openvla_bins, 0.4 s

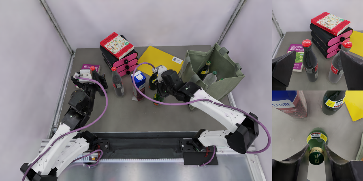R 135 -2 887, -33 -17 93, 85 -49 22, 27. L -207 -78 781, 0 -90 44, 100 -1 -3, 85. Camera 959, -4 -49 -87

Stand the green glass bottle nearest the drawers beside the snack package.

127 136 144 127 128 128 0 128 128 128 128 128 128 255
